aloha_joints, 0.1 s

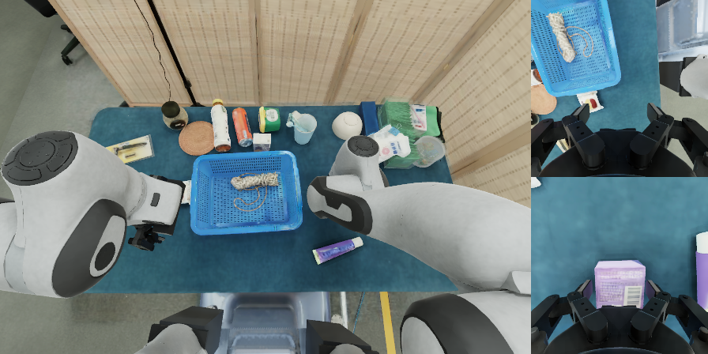R joints 2 22 4 -131 -5 148 48, 501 -195 36, -9 -3 -100, -99 -14 9, 81. L joints -1 -41 0 -154 0 114 46, 333 244 309, 1 1 -100, -100 4 -1, 85. Camera 244 1 858, 36 5 -93, 10 -99 -1
[-0.015, -0.714, -0.007, -2.685, 0.006, 1.983, 0.801, 1.00, 0.033, 0.389, 0.077, -2.293, -0.092, 2.591, 0.831, 0.95]

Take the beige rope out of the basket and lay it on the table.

[-0.015, -0.714, -0.007, -2.685, 0.006, 1.983, 0.801, 1.00, 0.028, 0.320, 0.083, -2.300, -0.080, 2.529, 0.822, 0.95]
